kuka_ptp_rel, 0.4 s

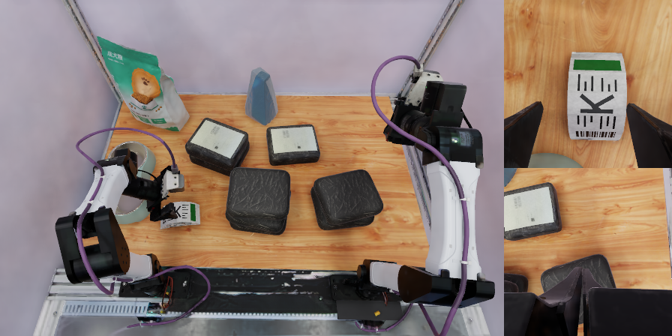R joints -5 73 96 -61 -5 5, 317 -317 340, 79 1 -62, -7 -99 -11, 0. L joints 13 81 52 -65 45 97, 227 262 89, 11 -69 -71, -99 -15 -1, 85. Camera -156 6 947, 51 2 -86, 2 -100 -1

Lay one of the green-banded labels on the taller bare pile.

L: PTP_REL {A1 -0.10, A2 -0.06, A3 0.01, A4 0.20, A5 -0.02, A6 -0.60}
L: GRIP(84.6)
